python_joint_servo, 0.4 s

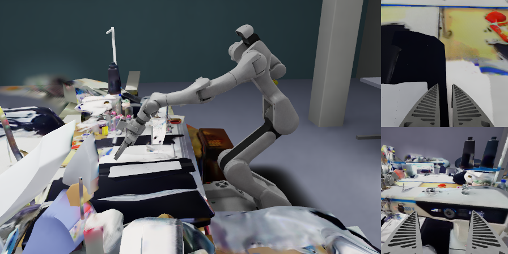R joints -129 4 8 -164 5 -16 6, 345 -257 237, 93 0 -36, 0 -100 0, 119. L joints -17 22 85 -57 -104 33 35, 750 88 45, 56 -7 -82, -10 -99 2, 29. Base. Camera 659 1861 847, -17 -92 -34, -98 18 0
right.servo_j([-2.245, 0.062, 0.138, -2.867, 0.088, -0.288, 0.105])
right.gripper.move(0.119)
left.servo_j([-0.294, 0.379, 1.480, -0.996, -1.813, 0.569, 0.616])
left.gripper.move(0.029)
base.move(0.000, 0.000, 0.000)

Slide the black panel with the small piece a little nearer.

left.servo_j([-0.284, 0.355, 1.486, -0.960, -1.809, 0.556, 0.601])
left.gripper.move(0.030)
base.move(0.000, 0.000, -0.001)
